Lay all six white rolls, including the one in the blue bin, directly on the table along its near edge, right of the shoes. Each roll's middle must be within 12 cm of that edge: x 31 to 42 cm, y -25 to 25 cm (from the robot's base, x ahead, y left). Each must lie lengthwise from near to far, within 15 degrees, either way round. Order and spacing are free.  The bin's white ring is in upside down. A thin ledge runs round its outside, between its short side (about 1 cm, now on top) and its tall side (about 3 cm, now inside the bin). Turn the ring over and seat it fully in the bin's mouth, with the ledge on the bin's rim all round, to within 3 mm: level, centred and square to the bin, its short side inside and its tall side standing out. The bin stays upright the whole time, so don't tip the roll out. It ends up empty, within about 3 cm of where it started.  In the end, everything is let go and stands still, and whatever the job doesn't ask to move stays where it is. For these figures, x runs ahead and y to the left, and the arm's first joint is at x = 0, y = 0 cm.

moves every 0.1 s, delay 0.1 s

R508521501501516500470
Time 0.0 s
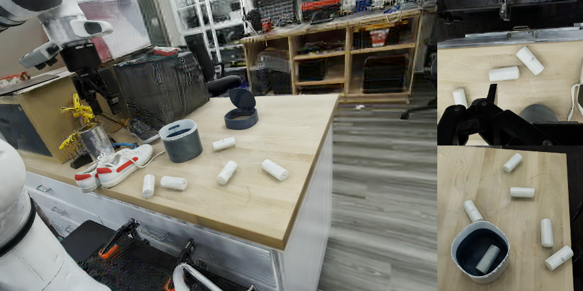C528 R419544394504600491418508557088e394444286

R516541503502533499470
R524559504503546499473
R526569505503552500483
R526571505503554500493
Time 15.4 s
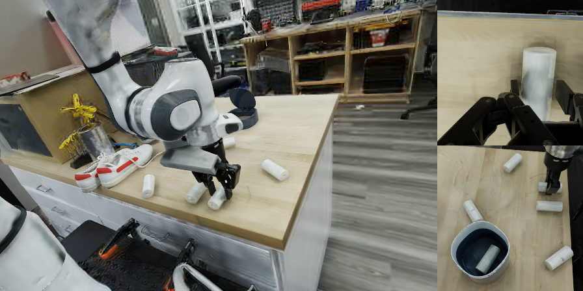C528 R477606376500600500413500549050e436447328

R502501503
R502501502
R501501502
hold
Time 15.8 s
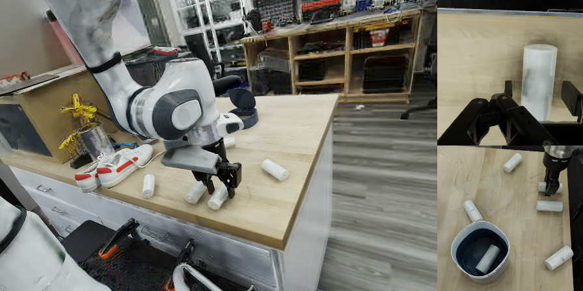C528 R478606377500600500413500549058e436447328

hold
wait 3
R500478499
R501456500
R515448505500488500500
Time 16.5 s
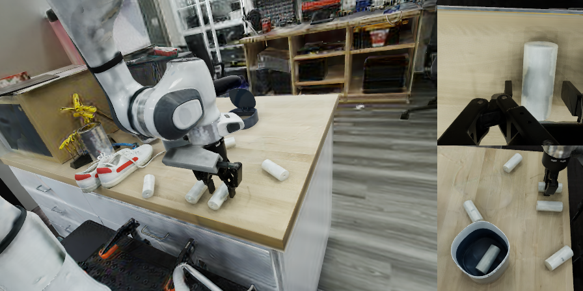C528 R478605378500600500413500550058e436447328

R531446509500475500500
R546462512500463500500
R556480516500456501500
R561496519499452503500
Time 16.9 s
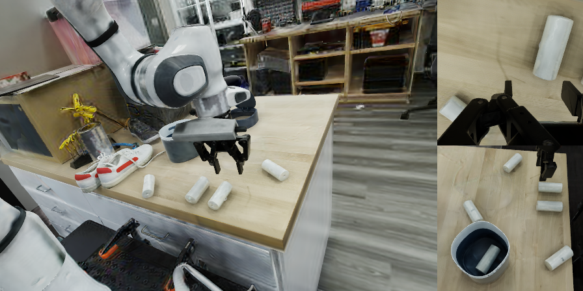C528 R488592382503600500404503527058e430444324

R564506521499449503500
R567511523499448503500
R568512525499448503500
R548510519499463503500
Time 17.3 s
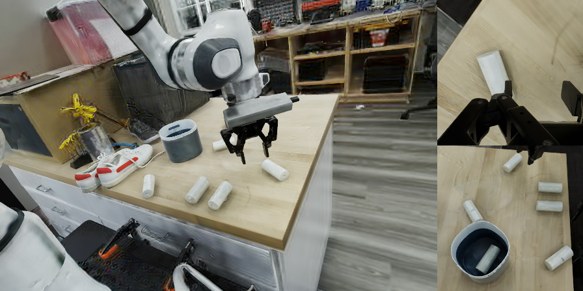C528 R506590387503600500402503478058e439448327

R528507514499478503500
R510504508500488503500
R501500505500493503500
R498497502500495502500
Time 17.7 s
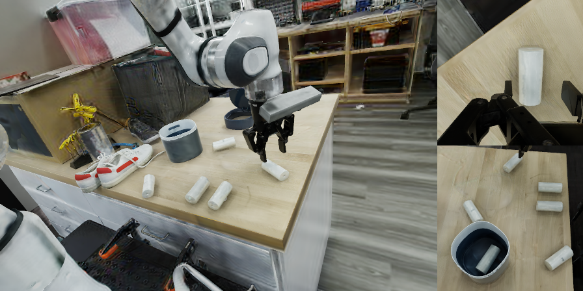C528 R516593391502600500409502458058e448453329

R498496501500496502500
R499497500500497502500
R500498499
hold
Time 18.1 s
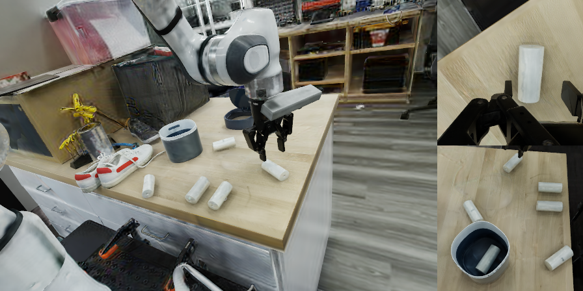C528 R516593391501600500411500454058e449453329

hold
hold
R498500501
R498500501
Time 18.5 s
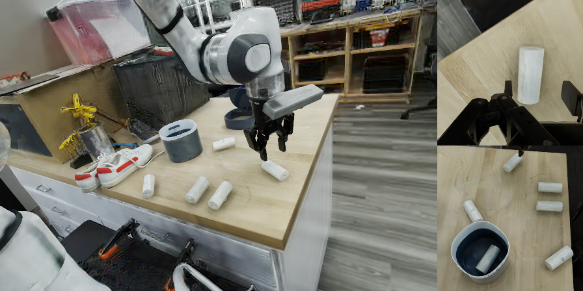C528 R516592391500600500412500453058e449453329

hold
hold
hold
hold
R500518501
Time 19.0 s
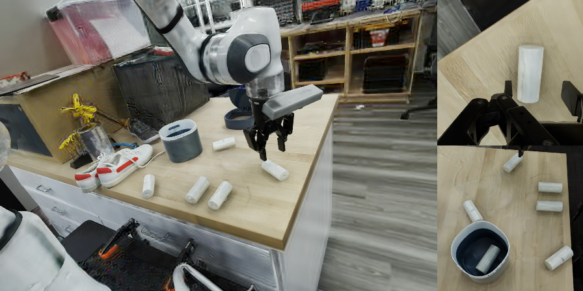C528 R516592391500600500411500454058e450453329

R501536501500501500500
R502545502
R505548502
R507536503500501497500
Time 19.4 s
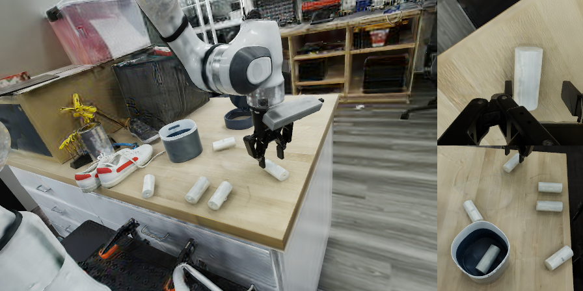C528 R515598391498600500411498454058e452455330

R508523504500501496500
R509511505500501496500
R509504504500501496500
R508501503500502496500
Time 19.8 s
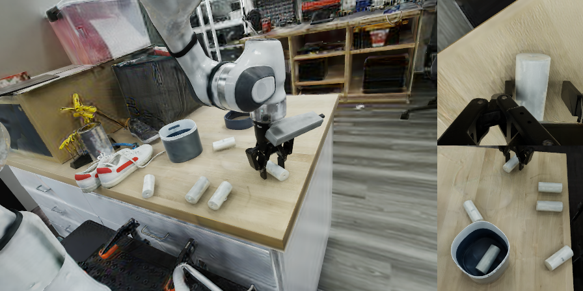C528 R514607391496600501411497454058e457460332

R507501502499502496500
R507502502499502496500
R506502502499501496500
R505502502500501497460
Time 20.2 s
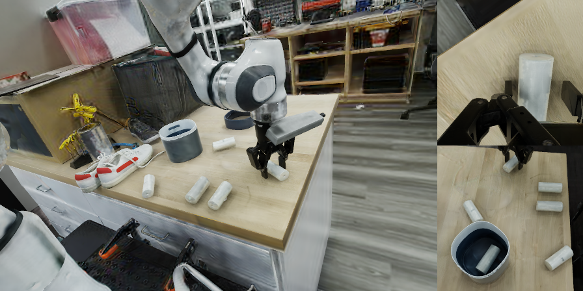C528 R515607391498600500411498454058e457460333

R503502501500501498460
R502501500500501499460
R501501500500500499460
R501500500500500500465
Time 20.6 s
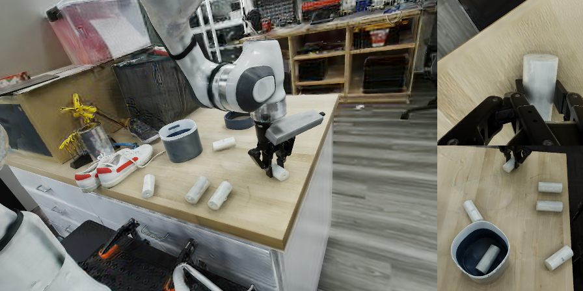C528 R516607392500600500411500455033e457460333

R500500500500500500470
R500500500500500500470
R499477499500501500470
R499453499
R490445489500516500490
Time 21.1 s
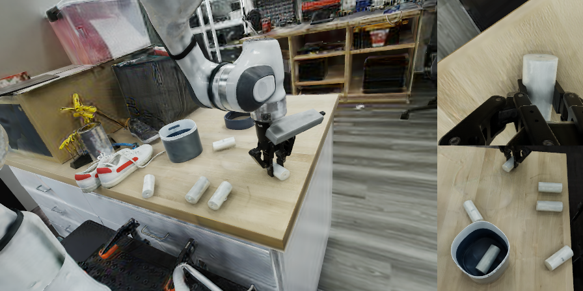C528 R517607392500600500411500455030e457460333

R478444479500530501490
R465459468500543502490
R457475460499549503490
R453487456499552503490
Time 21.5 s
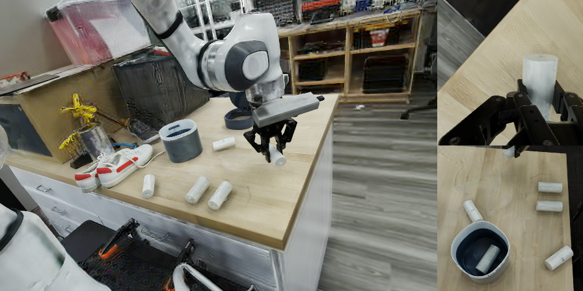C528 R515594389502600501401502484030e448453329

R454492456500553502490
R454492457501544501490
R454492456501535500490
R458501460501524500490
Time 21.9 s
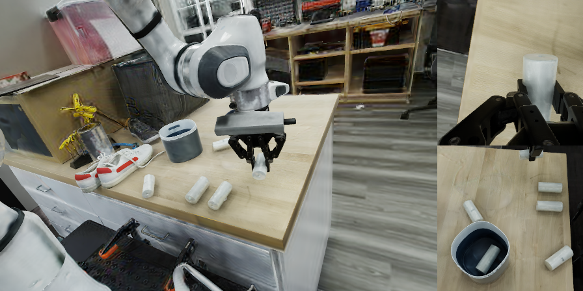C528 R506593379500600499404500529030e440448326

R462510465501516500490
R472524476501509500490
R481533486501505500490
R488530493
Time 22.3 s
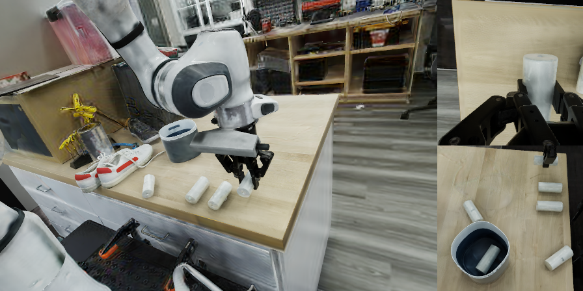C528 R497596369500600499412501547030e435445323

R493526496
R496520498
R498516498
R499510499
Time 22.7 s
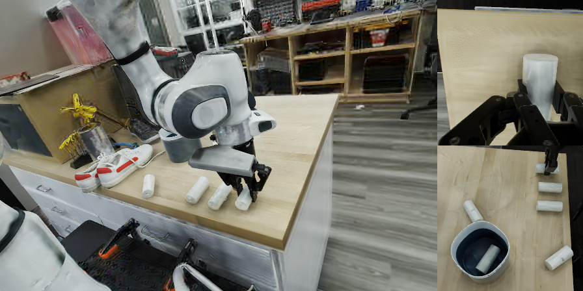C528 R494605368500600500413500549030e441448326

R499505499
R499502500
hold
R499499500500500500528
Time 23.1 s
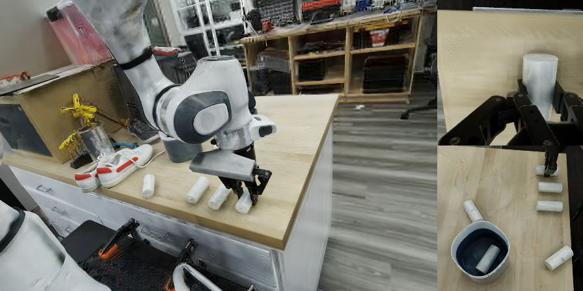C528 R494607368500600500413500549030e442449327

R499498499500500500528
R499499499500500500528
R499499499500500500520
R499499499500500500511
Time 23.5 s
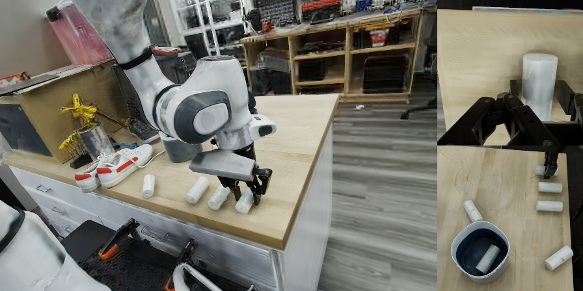C528 R494607368500600500413500549051e442449327

hold
hold
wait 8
R499473501
R499448502500501500500
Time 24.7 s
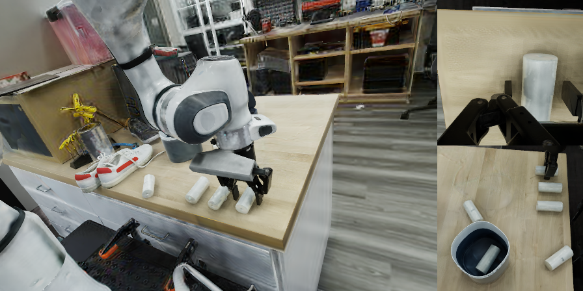C528 R494607368500600500413500549058e441449326

R494444525500509501500
R489450547500517501500
R484469568500524501500
R482488581500528502500
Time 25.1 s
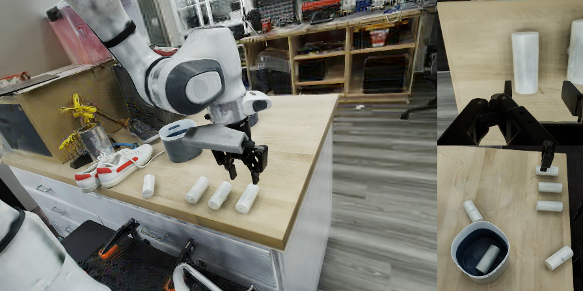C528 R495595373502600500417502555058e432444323

R482501586499529503500
R486508586499529504500
R490512587498530504500
R492513587498530504500
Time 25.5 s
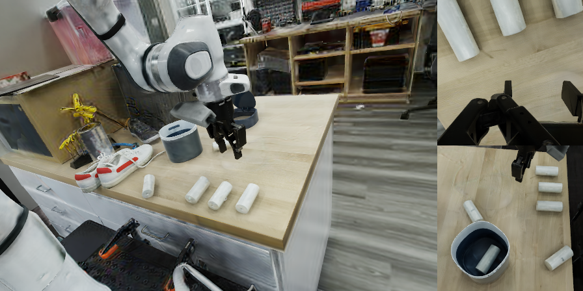C528 R488589400503600502439500579058e432446330

R493513588498530503500
R494513588498530503500
R494514588497531502500
R495514588497531502500
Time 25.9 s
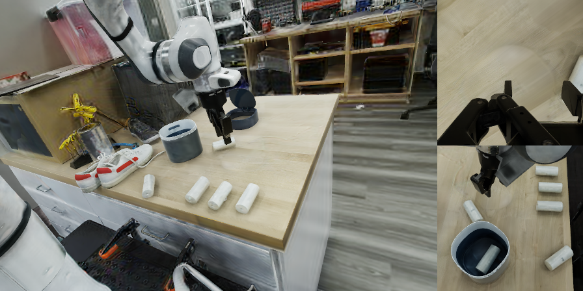C528 R483590425502600503466498594058e437452341

R499514563497521502500
R502513538497512502500
R506512515497506502500
R507509504497503501500
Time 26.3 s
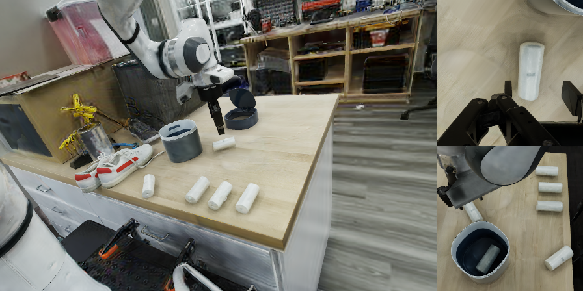C528 R481591443501600503486498599058e439459352

R505507501497502501500
R502505502497501501500
R500505503
R500504503
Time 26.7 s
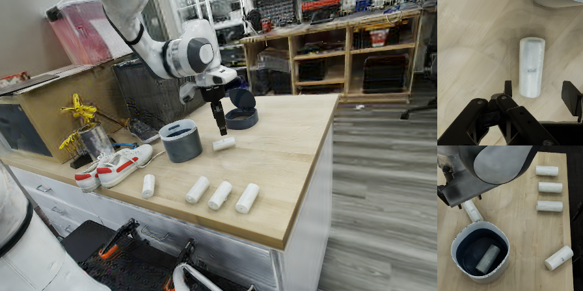C528 R483592443501600501489499599058e440461353

R500503502
R500502500
hold
hold
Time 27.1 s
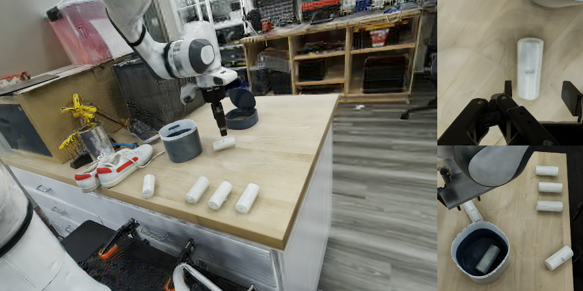C528 R483593444500600500489500599058e440462355

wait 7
R496515498
R492531496
R492541497
R495546500
R498536502
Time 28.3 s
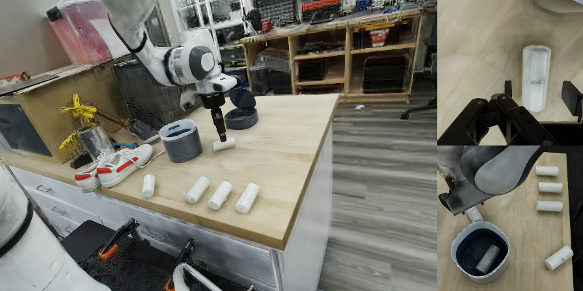C528 R481600442500600498488502599058e441464356

R501524503
R502512504
R503505506
R502502506
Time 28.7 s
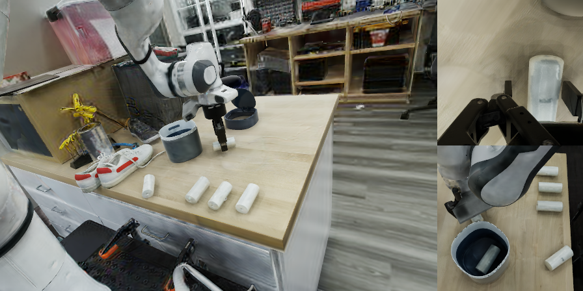C528 R480607442500600498488502599058e442467359

R502502506
R502503506
R502503505
R501503504502500500460
R501503503501500500460
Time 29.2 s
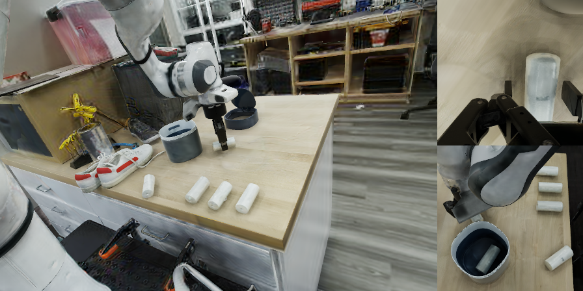C528 R481607443500600499488501599056e442467359

R500503501500500500460
R500502501500500500460
R500500501500500500465
R500500501500500500470
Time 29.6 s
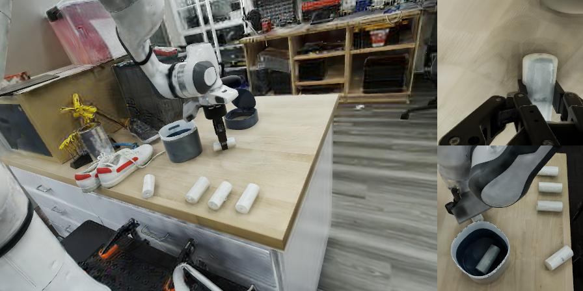C528 R481607443500600500488500599030e442468360

R500500501500500500470
R500476500500500500470
R499453499
R487445481500489500490
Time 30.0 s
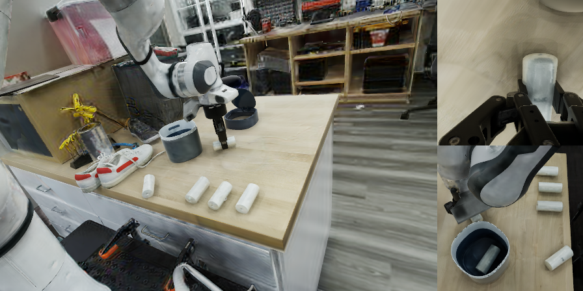C528 R481607443500600500488500599030e442468360

R473445462499479501490
R457460440498468502490
R449475424497462502490
R446486416498459502490
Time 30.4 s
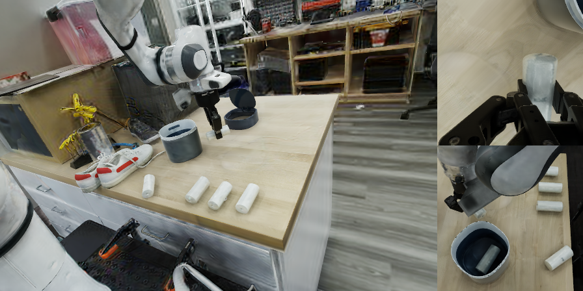C528 R476594439501600501469500595030e437458351

R447490416499458501490
R448491416500457501490
R449490417501457500490
R454489423501465500490
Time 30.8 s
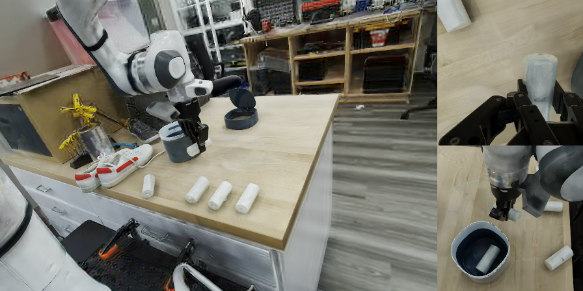C528 R463593422500600499437501578030e431450341

R459489429501472499490
R467499439501481499490
R474509448501486499490
R484524463501491499490
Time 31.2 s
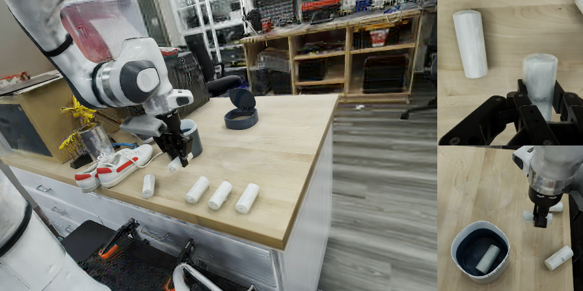C528 R450593404499600499417500555030e421444330

R491535476501495500490
R496532486501496500490
R499527491
R501522494
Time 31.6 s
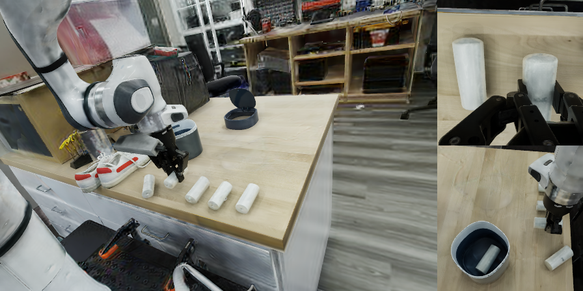C528 R445602396501600500413501549030e423444332

R501517496
R501510498
R500505499
R499502500
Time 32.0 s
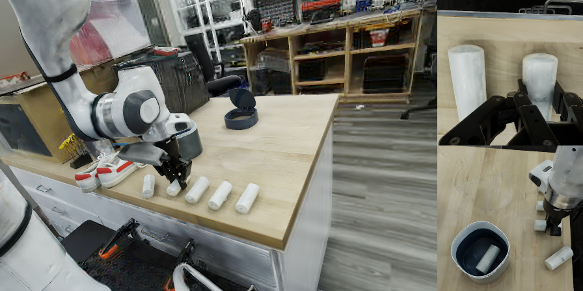C528 R446607395500600500413500549030e427447336

hold
hold
R500500498
R500499498500500500528
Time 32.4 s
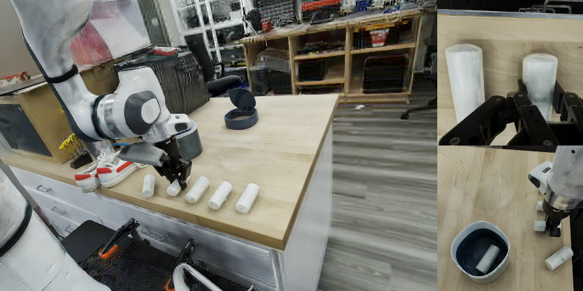C528 R445607395500600500413500549030e427447336

R500498498500500500528
R500498498500500500528
R500498498500500500521
R500498498500500500512
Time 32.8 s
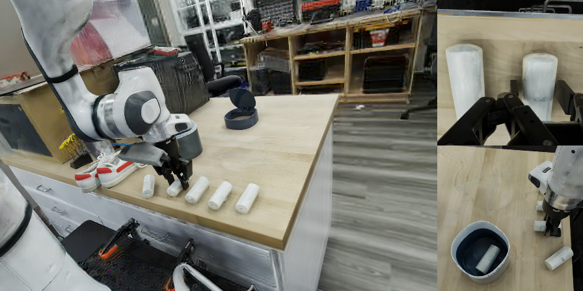C528 R446607395500600500413500549051e427447336

R500498498
R500498498
R500498498
R500498498
R500498498
R500498498
R500498498
R500499498
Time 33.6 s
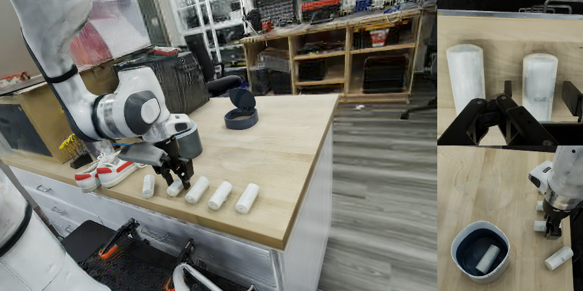C528 R446607395500600500413500549059e427447336

hold
hold
hold
hold
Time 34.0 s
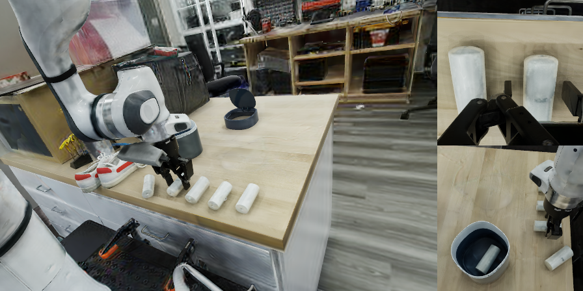C528 R446606395500600500413500549059e427447335

hold
R500480500
R500460500
R487451502499489499500
R474450502499478498500
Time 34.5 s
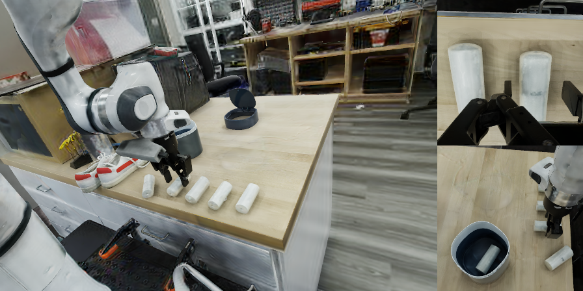C528 R445602396499600501413498549059e423445332

R457466503499467498500
R445483503499461498500
R439496504499457499500
R437502506499455500500
